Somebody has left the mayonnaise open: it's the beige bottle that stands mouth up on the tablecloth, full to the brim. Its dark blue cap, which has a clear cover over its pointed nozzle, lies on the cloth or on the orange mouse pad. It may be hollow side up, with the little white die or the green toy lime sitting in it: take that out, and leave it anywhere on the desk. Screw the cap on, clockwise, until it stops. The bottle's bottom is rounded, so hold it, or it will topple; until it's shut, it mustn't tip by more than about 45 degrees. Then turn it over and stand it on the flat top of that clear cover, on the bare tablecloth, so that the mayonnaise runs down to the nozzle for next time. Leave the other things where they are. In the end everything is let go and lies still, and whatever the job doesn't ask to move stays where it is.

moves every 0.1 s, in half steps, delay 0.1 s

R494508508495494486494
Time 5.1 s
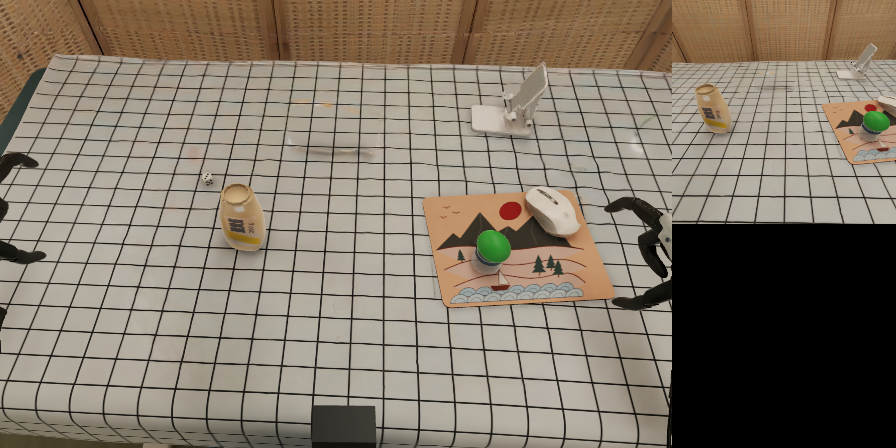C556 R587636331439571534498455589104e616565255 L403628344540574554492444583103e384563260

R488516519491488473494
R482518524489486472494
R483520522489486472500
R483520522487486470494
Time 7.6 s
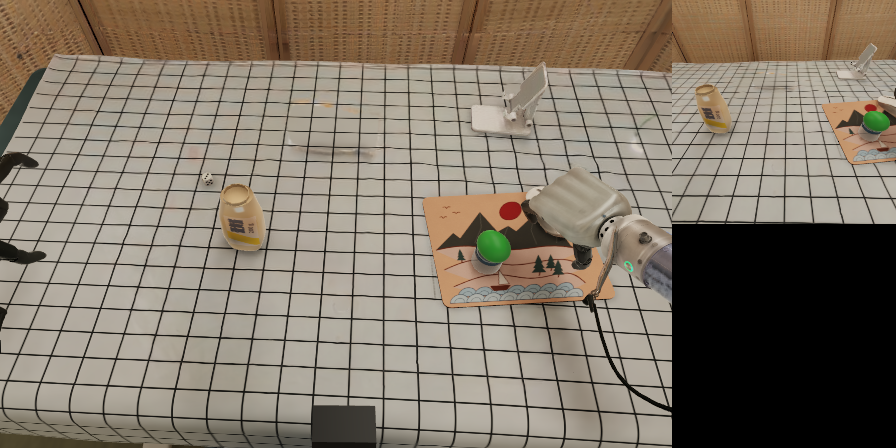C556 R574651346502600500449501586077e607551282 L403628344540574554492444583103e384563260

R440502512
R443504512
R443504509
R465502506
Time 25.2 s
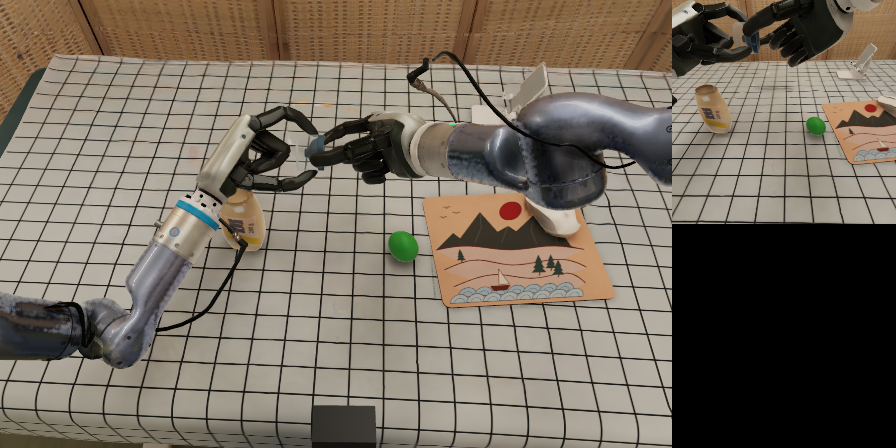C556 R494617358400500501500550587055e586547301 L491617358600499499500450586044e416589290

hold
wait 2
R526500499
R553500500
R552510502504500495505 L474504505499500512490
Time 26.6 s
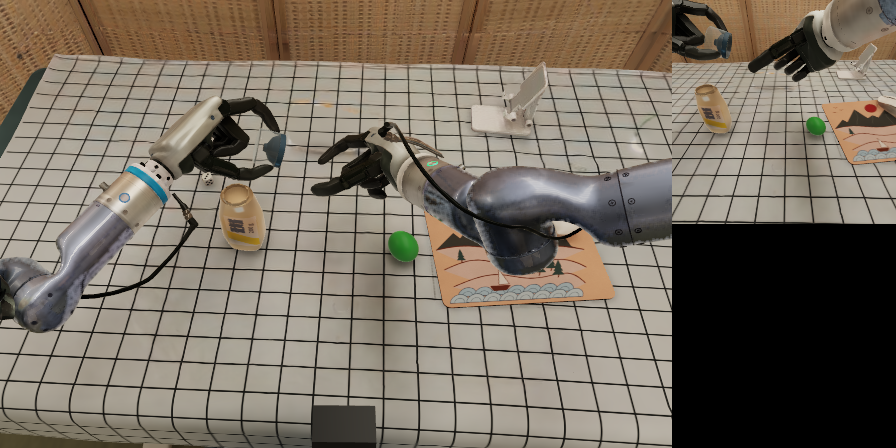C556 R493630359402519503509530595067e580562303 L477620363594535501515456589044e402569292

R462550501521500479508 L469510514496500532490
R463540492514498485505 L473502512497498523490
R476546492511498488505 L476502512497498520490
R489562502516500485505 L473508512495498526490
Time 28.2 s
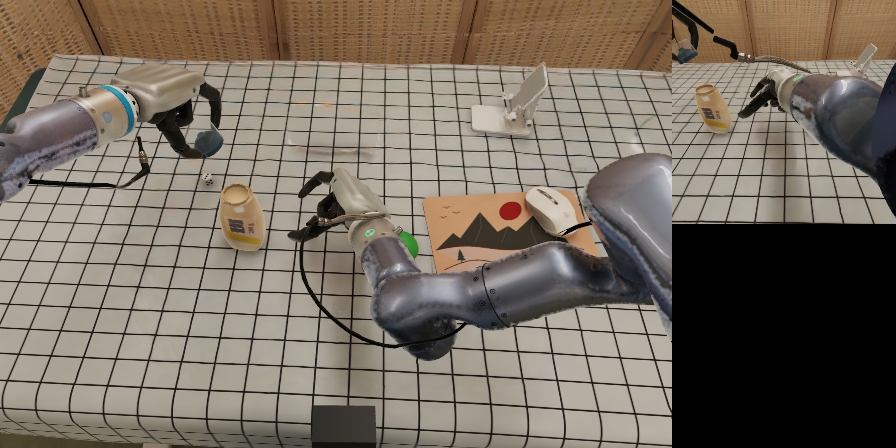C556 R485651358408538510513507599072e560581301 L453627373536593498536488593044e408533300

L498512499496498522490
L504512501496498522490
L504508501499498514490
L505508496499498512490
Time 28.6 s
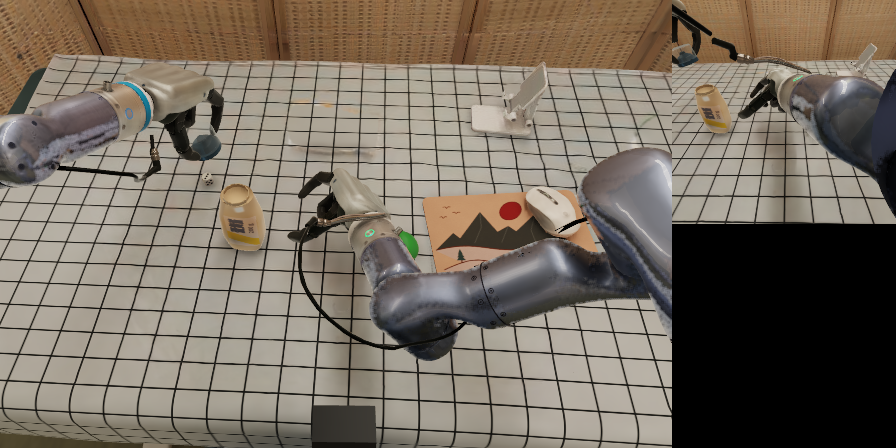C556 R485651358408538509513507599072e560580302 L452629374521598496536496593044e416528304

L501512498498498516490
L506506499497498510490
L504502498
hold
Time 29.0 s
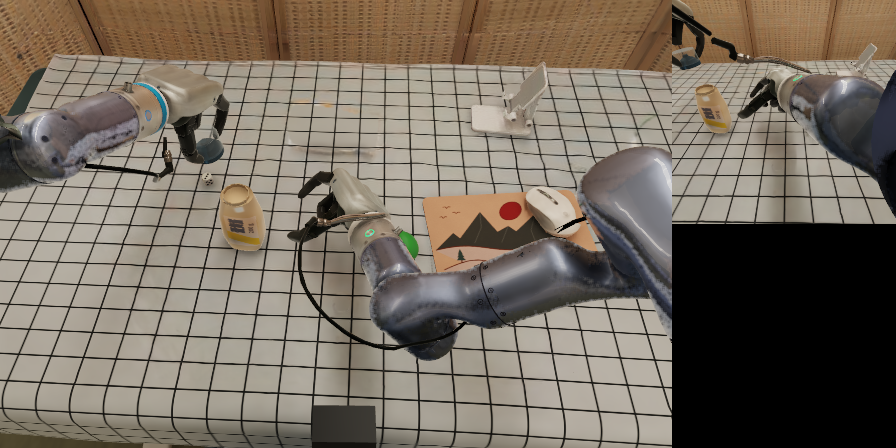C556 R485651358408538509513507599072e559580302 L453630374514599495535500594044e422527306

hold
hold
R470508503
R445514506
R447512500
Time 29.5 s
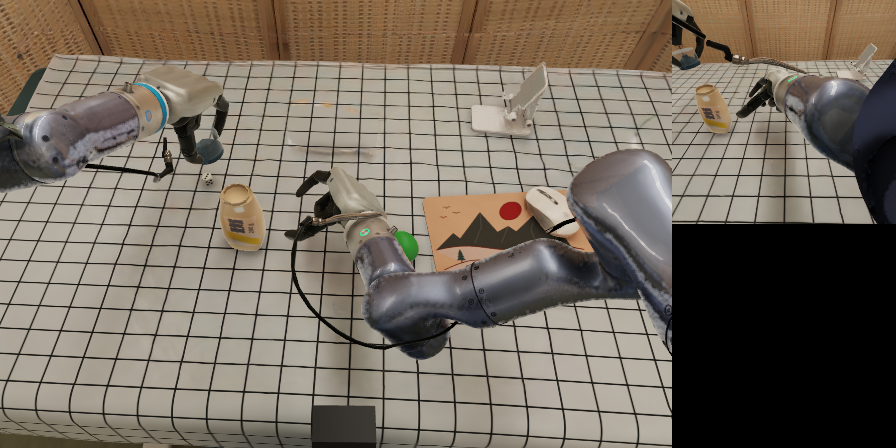C556 R482652359408538510514507599072e557580301 L453631373513599495535500594044e422527306

R457510500
R462508504
R460508500
R473506499
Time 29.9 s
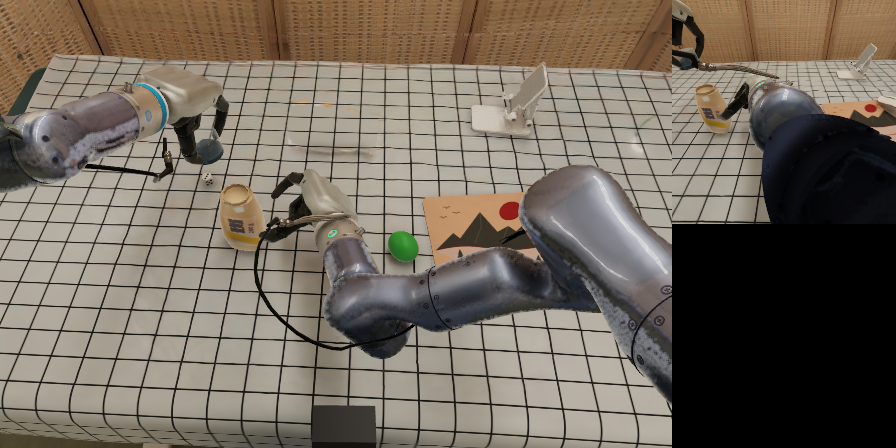C556 R473654360408538510513507599072e548582300 L453631373513599495535500594044e422527306

R480504500e472492501
R480504503e470490500
R480504500
R483504499
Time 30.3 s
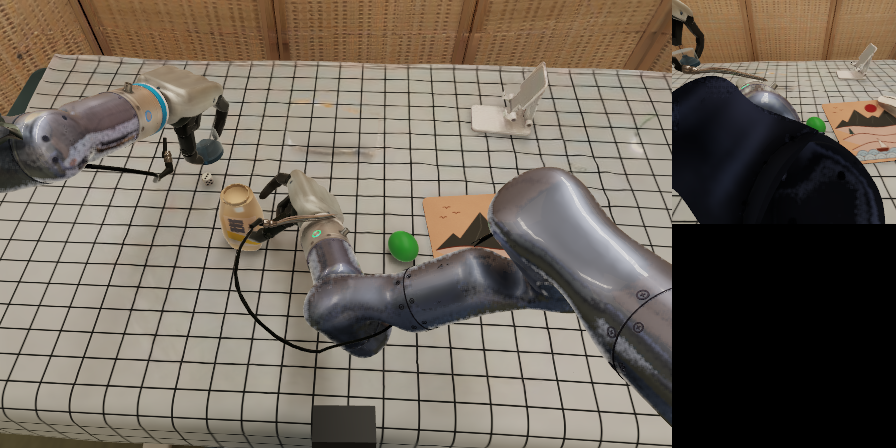C556 R469654360408538510513507599072e543582299 L453631373513599495535500594044e422527306

R487504500
R487502500
R486502499e478492499
R486502499e476490499
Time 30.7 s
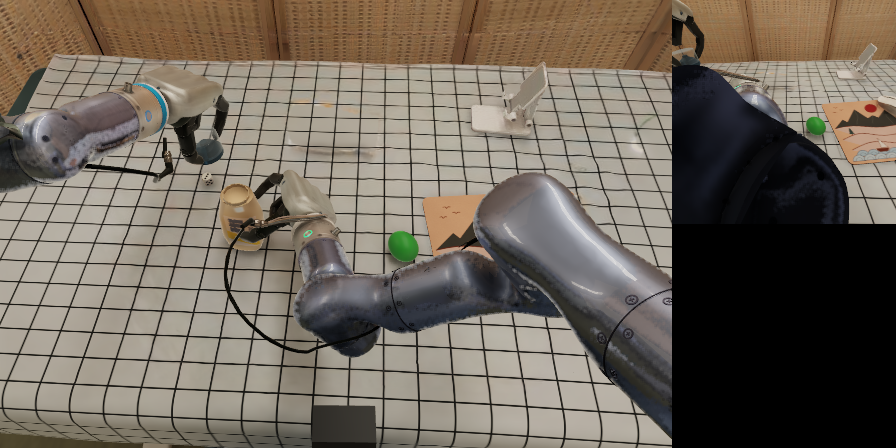C556 R467655360408538510513507599072e540582299 L453631373513599495535500594044e422527306

R491504498500498500460
R497502500500498500460
R500502500500500500460
R500502500500500500468
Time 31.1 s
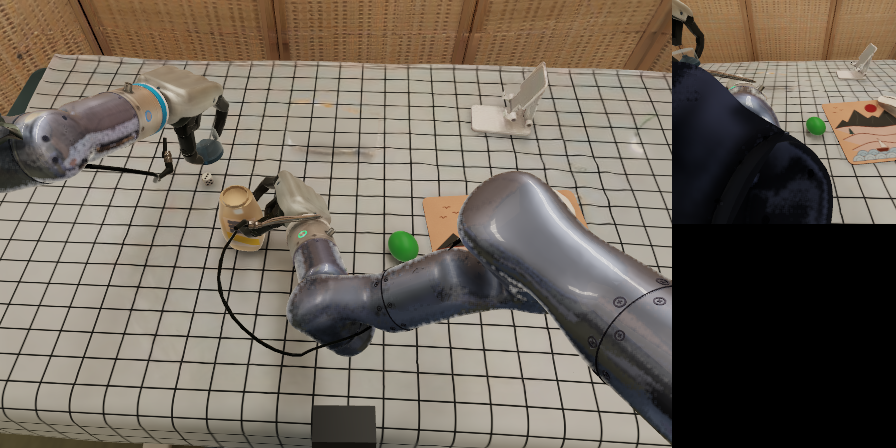C556 R465655360408537509513507599038e538581299 L453631373513599495535500594044e422527306

R500502500500500500469
R500500500500500500469
R502500501500500500469
hold
hold
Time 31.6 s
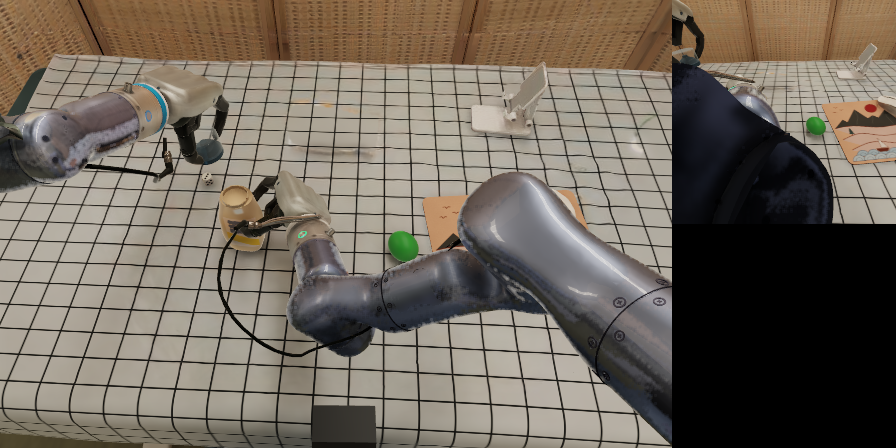C556 R465655360408537509512507599037e538581299 L453631373513599495535500594044e423527307

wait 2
L506500495500486503490
L510502490499472504490
L518502486499466504490
L515500486499464504490
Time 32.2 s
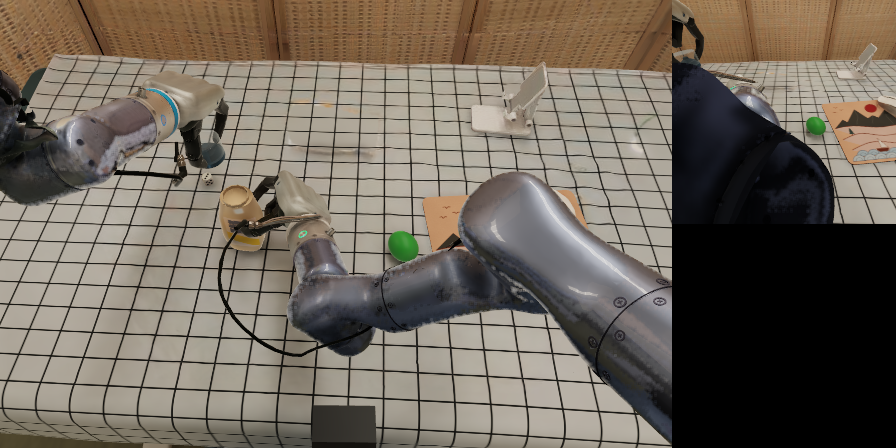C556 R465655360408537509512507599037e538581299 L454631372512599496522501597044e430526309

L516500485499464504490
L515500486499464504490
L515502486499464504490
L517500488501464506490
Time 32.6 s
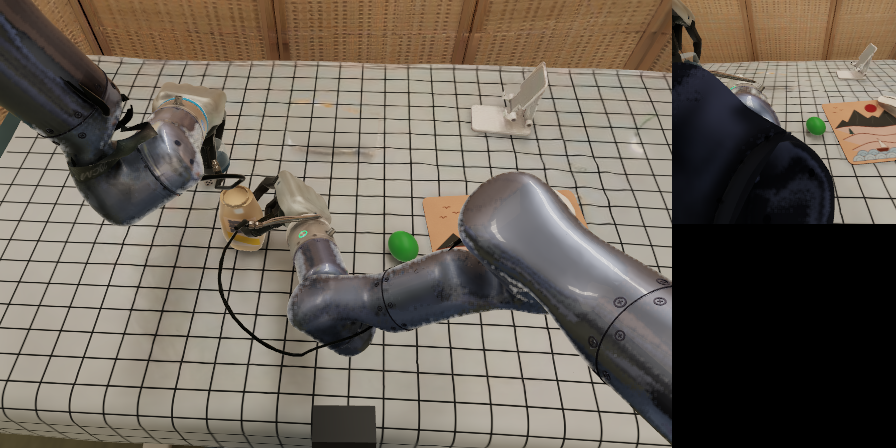C556 R465655360408537509512507599037e538581299 L456632369508600498496502600044e446526311

L518500486501466506490
L518502486499466504490
L516502485499464504490
L518502483499464504490
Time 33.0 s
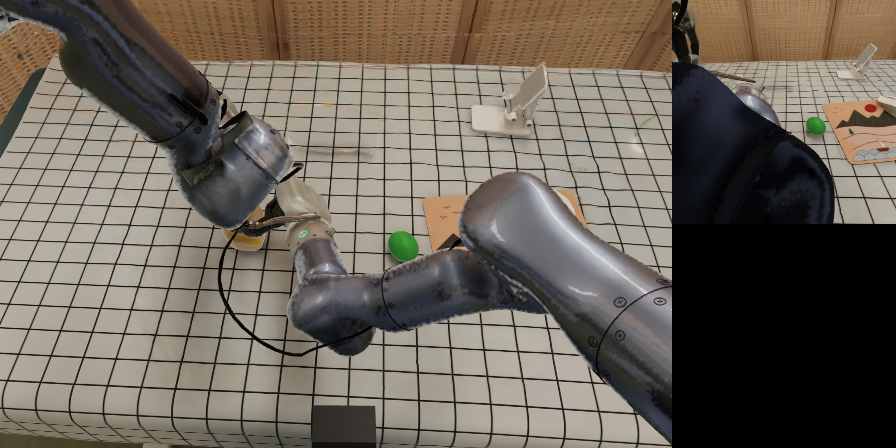C556 R465655360408537509512507599037e538581299 L458632366504600499471502596044e459530311

L518502483499464504490
L516504485500464503490
L516504485500464503490
L515504484499464504490
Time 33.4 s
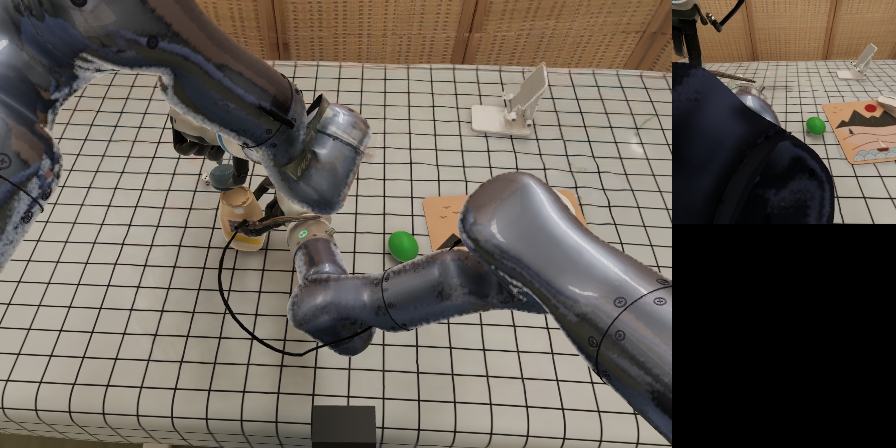C556 R465655360408537509512507599037e538581299 L461632363500600499448501585044e469537310

L511502488499478502490
L509506492500486500490
L506508495500484503490
L508510493499486502490
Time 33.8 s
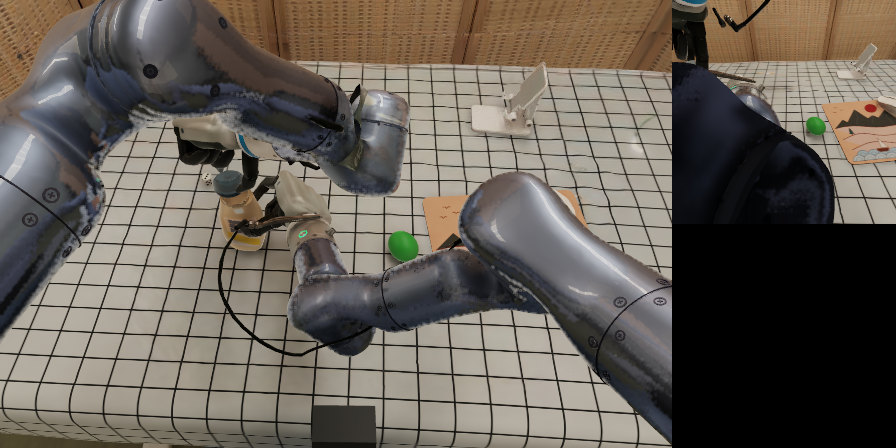C556 R465655360408537509512507599037e538581299 L462633361498600498434500576044e474544308

L506512495500494500490
L503512500
L502510501
L500504503
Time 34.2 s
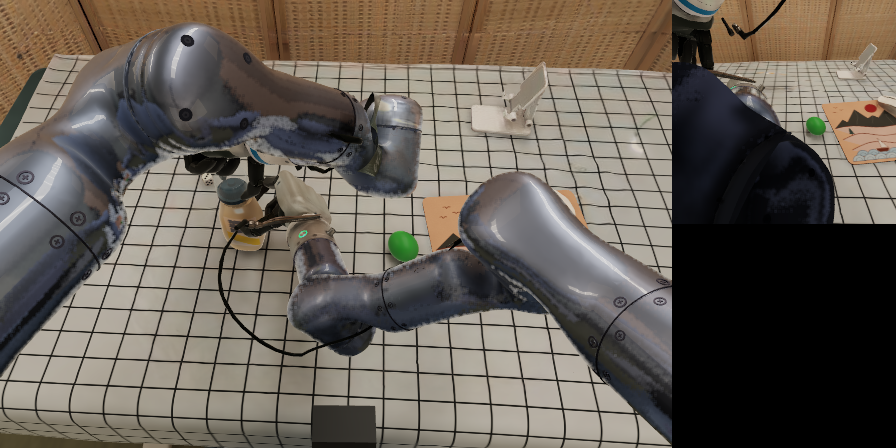C556 R465655360408537509512507599037e538581299 L463636360497600498431500573044e476549307

hold
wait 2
L500504503
L500506503
L500508500
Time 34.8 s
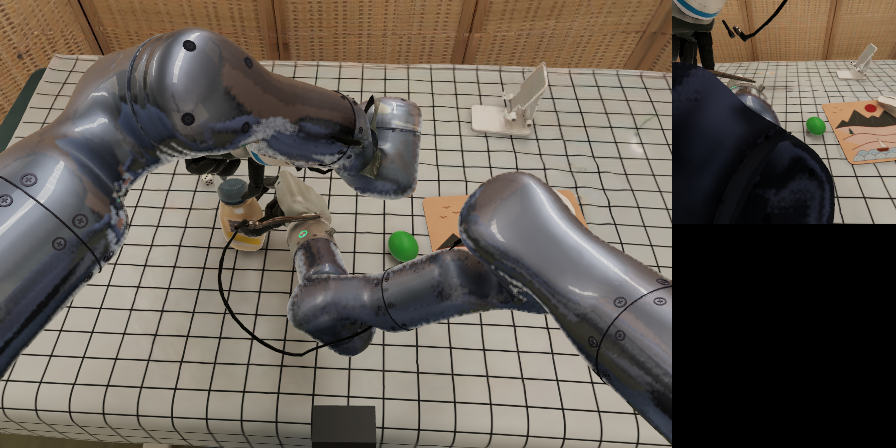C556 R465655360408537509512507599037e538581299 L463636360498600498431500573044e477549307

L500508500
L500508500
L500508500
L500510500
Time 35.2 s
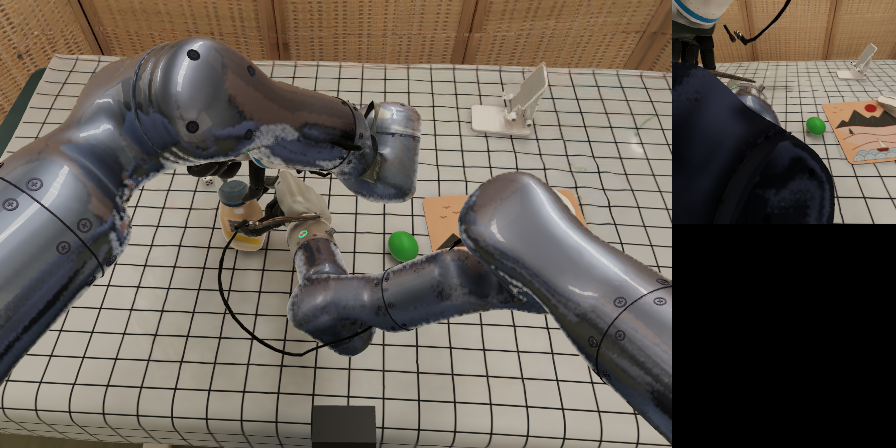C556 R465655360408537509512507599037e538581299 L463638361497600498431499573044e477551307

L500500500
L500500500
hold
hold
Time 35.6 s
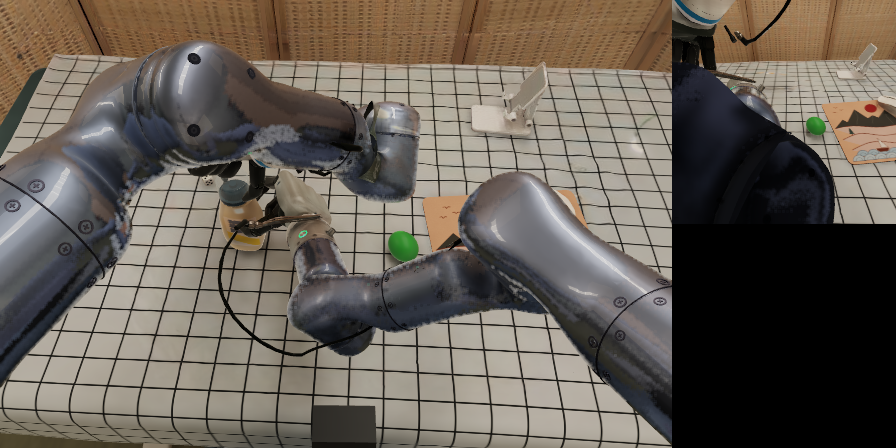C556 R465655360408537509512507599037e538581299 L463638361498600498432500573044e477551307

hold
hold
L501500498500516500490
L501504498500532500490
L498504499498540499490
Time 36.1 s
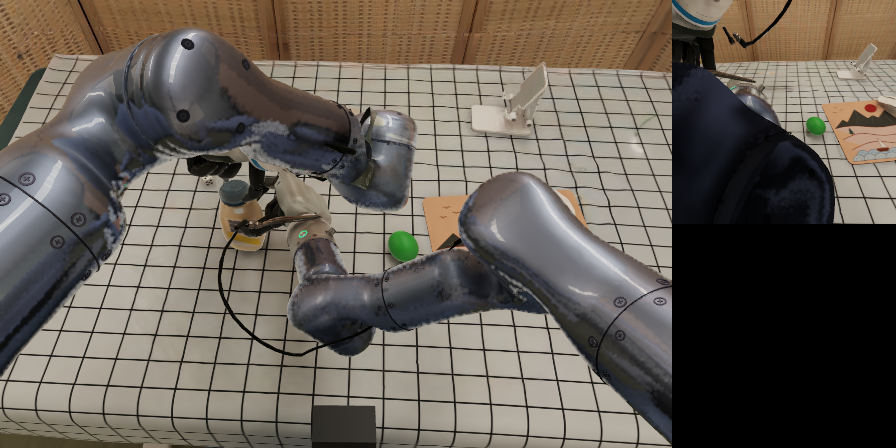C556 R465655360408537509512507599037e538581299 L463638361497600499437499578044e475548308

L498502499498540499490
L500502500497540500490
L500506500497540500490
L498506499498540499490
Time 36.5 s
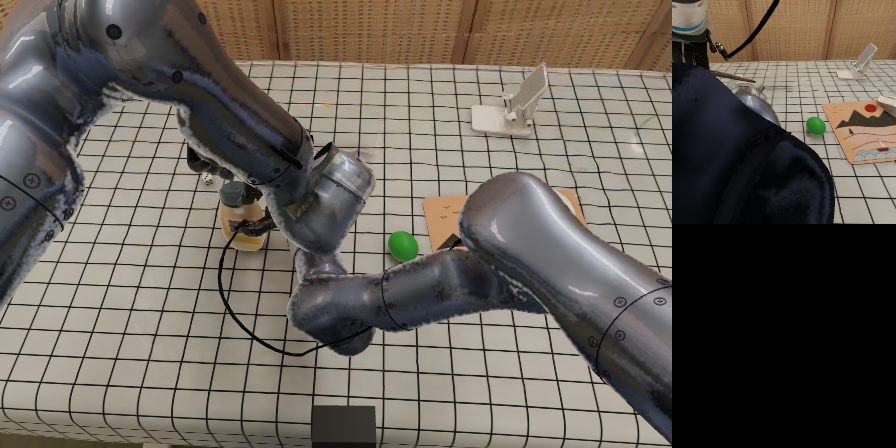C556 R465655360408537509512507599037e538581299 L463639361498600499461500592044e469540310

L498504499498540499490
L501500498496540499490
L502496497493538500490
L501496498494538498490
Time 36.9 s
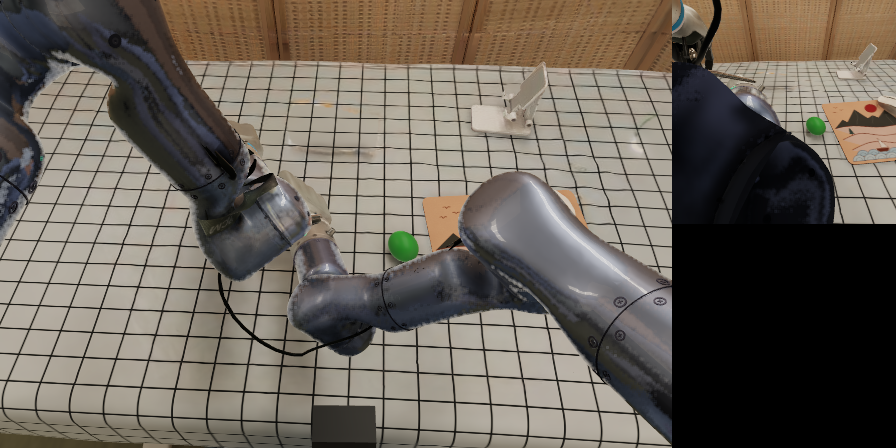C556 R465655360408537509512507599037e538581299 L463639361498600498489501599044e463535311

L501502498497540498490
L501504498498540499490
L501506498498540499490
L501504498498540499490
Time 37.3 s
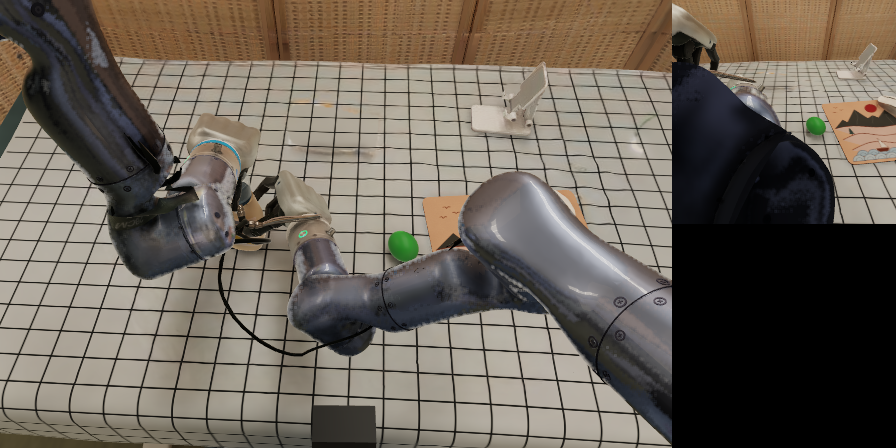C556 R465655360408537509513507599036e538581299 L463639361498600497516503599044e453532312

L501502498497542498490
L501500496497540498490
L502496494496538502490
L501496496497540500490
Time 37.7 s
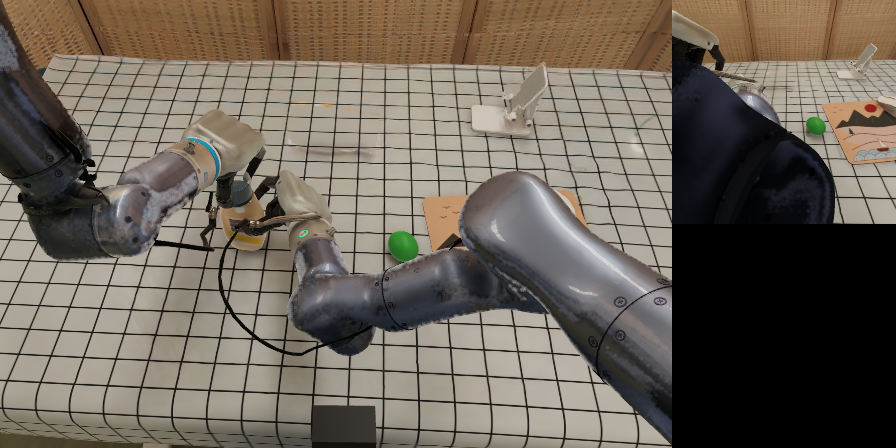C556 R465655361408537509513507599036e538581299 L464639361498600497544504590044e441531312

L501504496497540498490
L501508496498542499490
L501508496497542500490
L501508496497542500490
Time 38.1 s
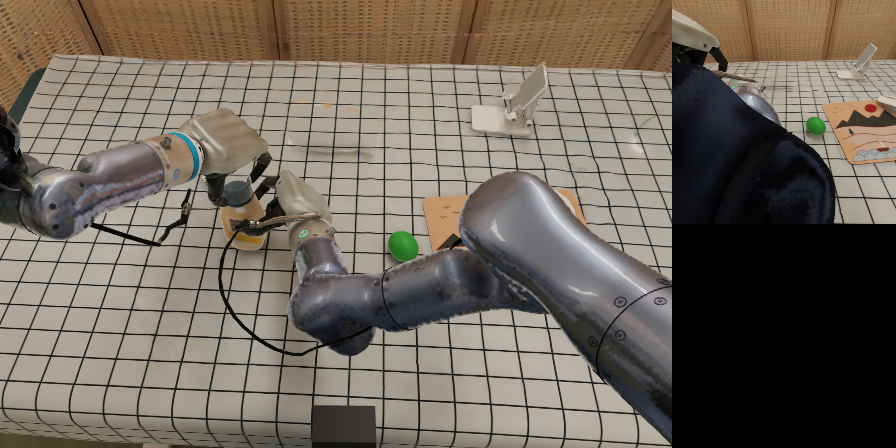C556 R466655361408538509513507599036e538581299 L463639361498600496567505574044e429530310

L501506496498542499490
L501504496500542500490
L500502493499544502490
L500502493499544502490
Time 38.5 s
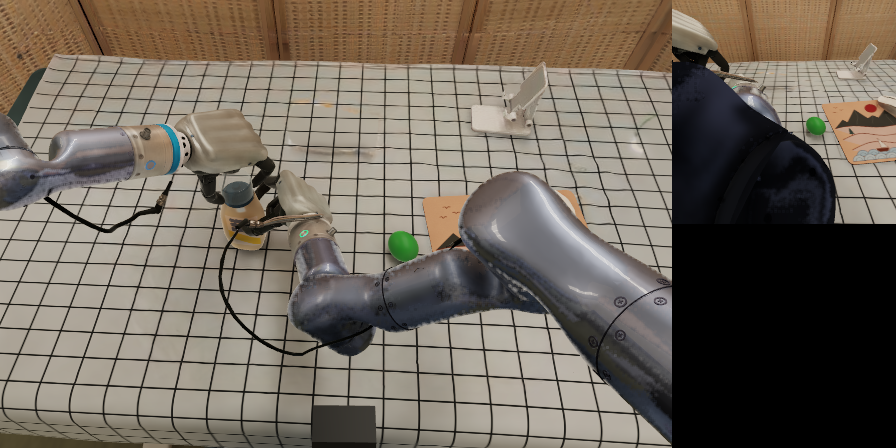C556 R466655361408537509513507599036e538581299 L463640361498600495584504553044e422533308

L500506493502544501490
L502510494501544498490
L503508492498544499490
L501502486499542502490
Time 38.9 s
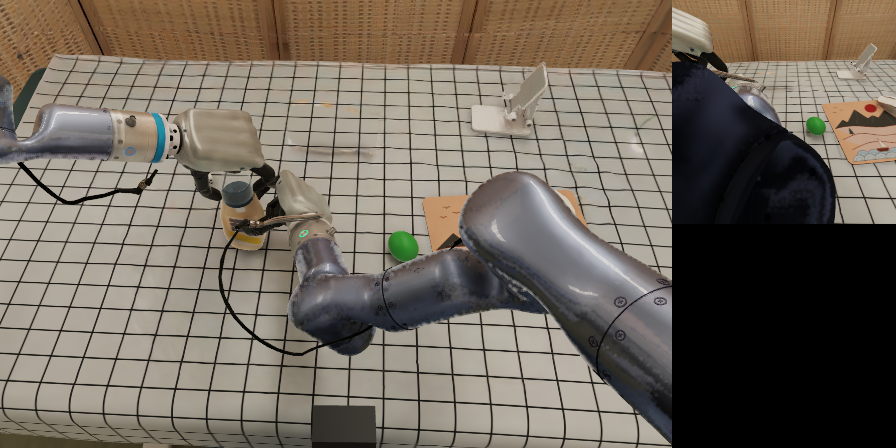C556 R466655361408537509513507599036e538581299 L463640361498600495596503526044e423539310

L499500482500540503490
L501500483499524502490
L504504488498508499490
R503500502 L506508492
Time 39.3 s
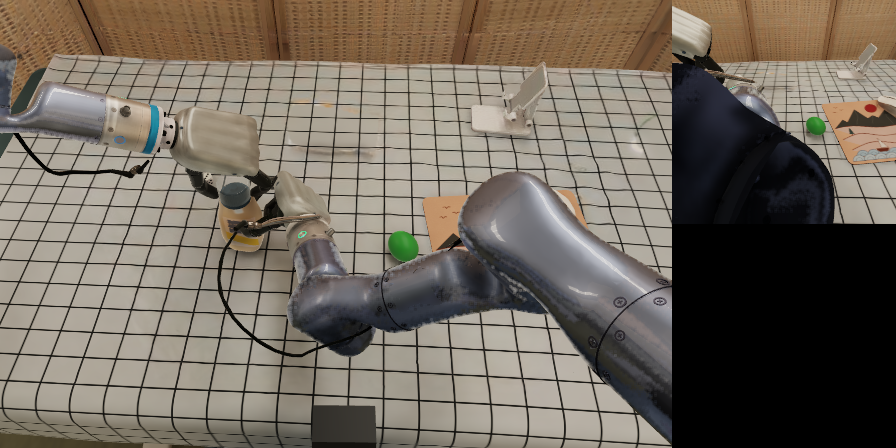C556 R465655360408537508512507599036e538581299 L462640360495600497600505507044e424545311

L506510495
L500500500500500500490
L500500500
L500500500
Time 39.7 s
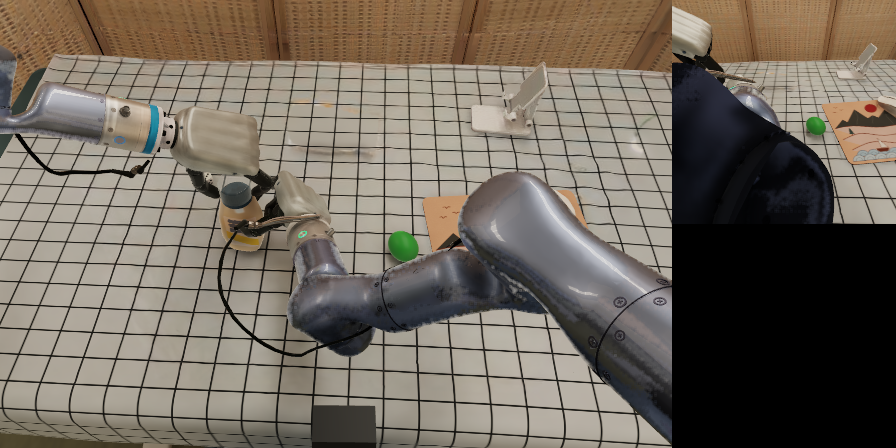C556 R465655360408537509512507599036e538581299 L463640360496600497600504507044e424546311

hold
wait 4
L500500500500500500540
L500500500500500500540
L500500500500500500527
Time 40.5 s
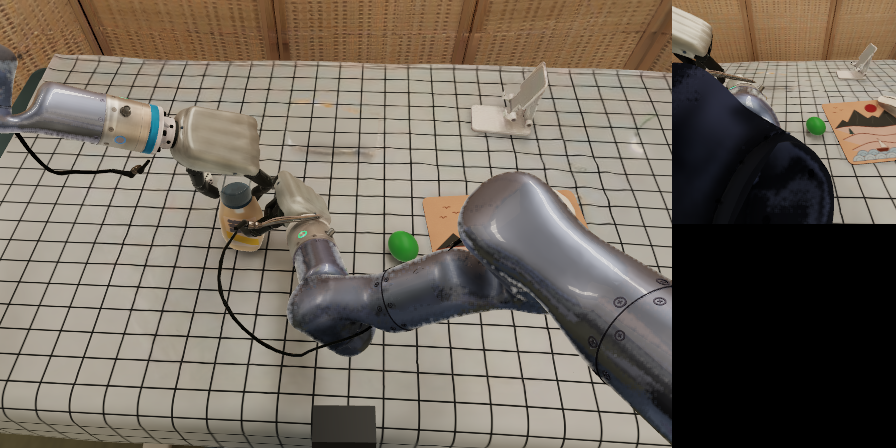C556 R465655360408537509512507599036e538581299 L463640360496600497600504507056e424546311

L501498498500500500507
hold
hold
hold
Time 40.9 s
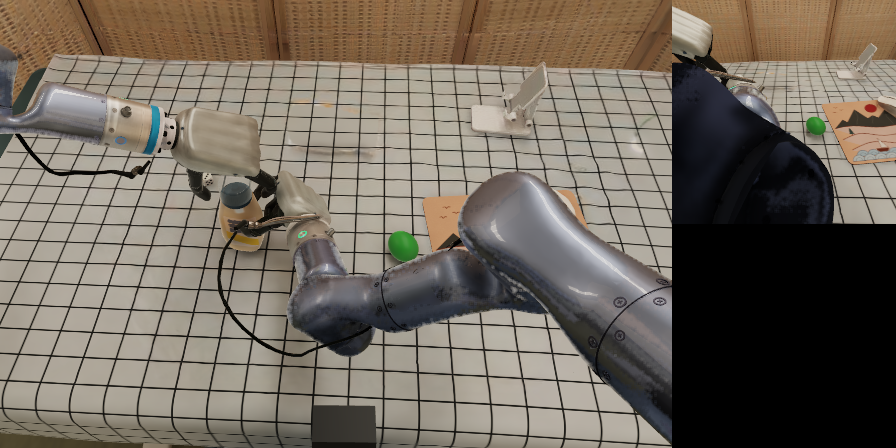C556 R465655360408537509512507599036e538581299 L463640360496600497600504507070e424546311

L499498502500488500500
L498498503500476500500
L499498504502446501500
L500498503504418501500
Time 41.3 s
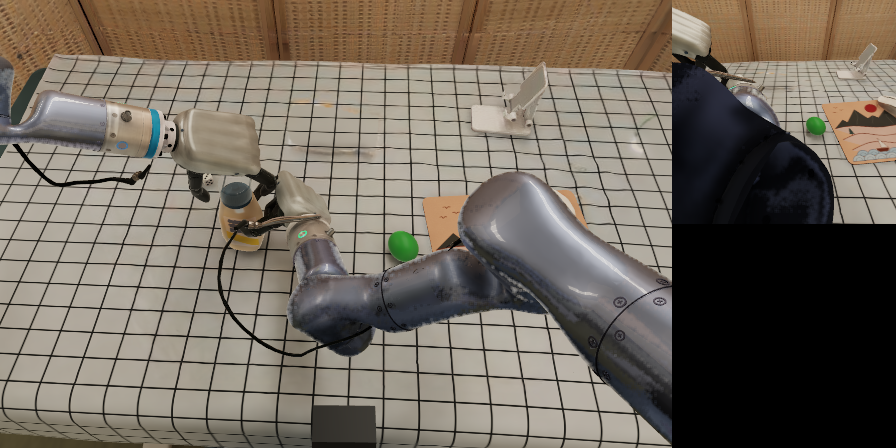C556 R465655360408537509512507599036e538581299 L463640360496600498598505520070e423541310

L499498494498418499500
L496502489494424498500
L502502494495428496500
L500502493497446498500
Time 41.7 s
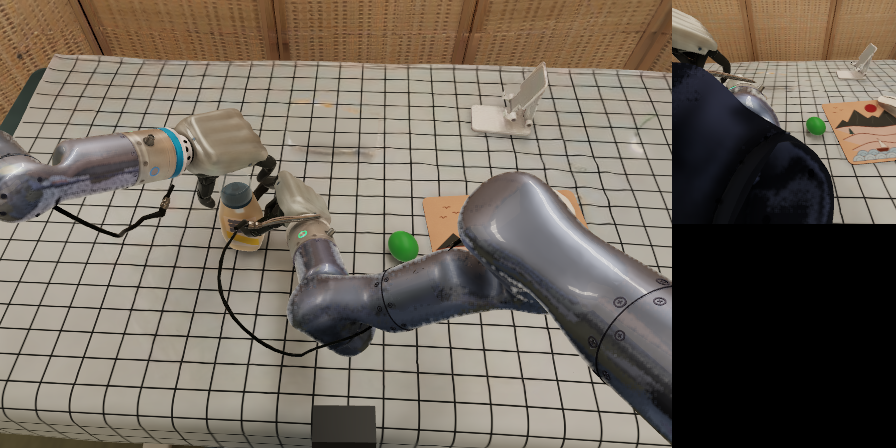C556 R465655360408537509512507599036e538581299 L463639361496600500578504563070e420533307

L494506491497436500500
L493506492499418502500
L501502496502408501500
L500502493503400502500
